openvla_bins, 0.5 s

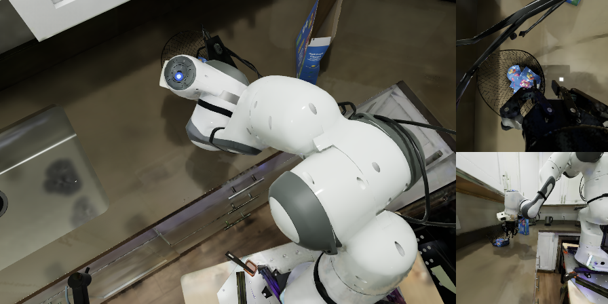R -51 -178 1119, 14 -7 99, 51 86 -1, 44. Camera 1068, 0 -35 -94

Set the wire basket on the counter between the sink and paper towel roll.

128 128 128 128 129 128 130
